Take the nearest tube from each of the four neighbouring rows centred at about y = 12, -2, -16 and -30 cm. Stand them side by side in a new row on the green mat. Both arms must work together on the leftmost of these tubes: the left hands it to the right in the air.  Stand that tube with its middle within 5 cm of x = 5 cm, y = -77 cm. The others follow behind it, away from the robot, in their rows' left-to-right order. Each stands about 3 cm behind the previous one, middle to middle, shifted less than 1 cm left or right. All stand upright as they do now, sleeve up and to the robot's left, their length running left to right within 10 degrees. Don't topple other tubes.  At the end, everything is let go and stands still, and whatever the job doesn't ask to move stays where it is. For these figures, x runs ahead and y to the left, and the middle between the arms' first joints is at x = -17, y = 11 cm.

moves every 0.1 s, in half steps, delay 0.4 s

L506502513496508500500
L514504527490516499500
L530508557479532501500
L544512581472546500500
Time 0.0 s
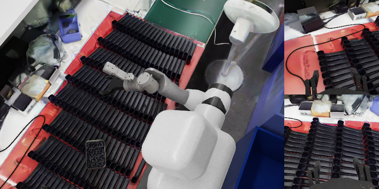C566 R456790393423559525531500595072e580780361 L396791275441558557569498573073e502779209

L564514595469556502492
L574514596465562504492
L585512591466564506490
L588508580469562507494
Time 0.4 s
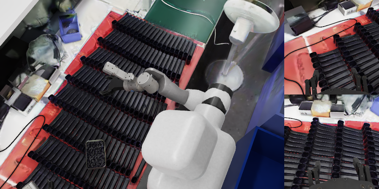C566 R456790393423559525531500595072e580780361 L400793283451563560580504560073e496776206

L595508569472564508493
L600506561476566510495
L601504547478568511493
L603504536481570511495
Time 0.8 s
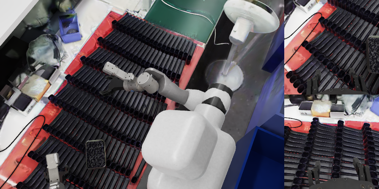C566 R456790393423559525531500595072e580780361 L419796304479578559598516513061e476764202

L598504520484570512500
L599506513486570511500e452450522
L595506503489570509500e454448521
L588508491489570509500
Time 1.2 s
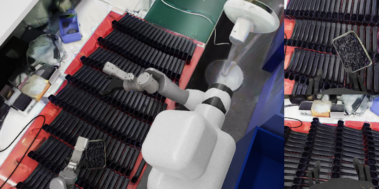C566 R456790393423559525531500595072e580780361 L438798313499586552593520469055e464755205

L588510480489570504500
L589510477492572502500
L585516467492570498500e469460523
L585520458489570497500e462444530
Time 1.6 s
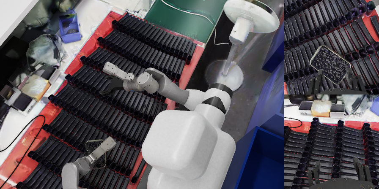C566 R456790393423559525531500595072e580780361 L458799315516590539564521426053e455747210

L575530446485570495500
L574536437483570491500
L561546435482562490500
L551550434480556491500
